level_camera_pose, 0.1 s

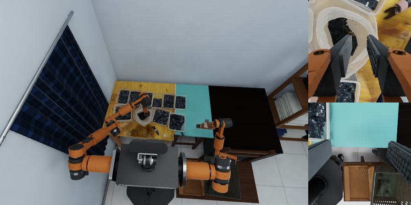R 399 1321 458, 2 97 25, 100 0 -9, 73. L -71 1385 612, 3 100 -2, 17 -3 -99, 22. Camera 1535, 0 89 46, 100 0 0
R600830364502597525600500491073 L482846403503600498517497401022

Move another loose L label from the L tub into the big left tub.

L498848401512599499509498400024
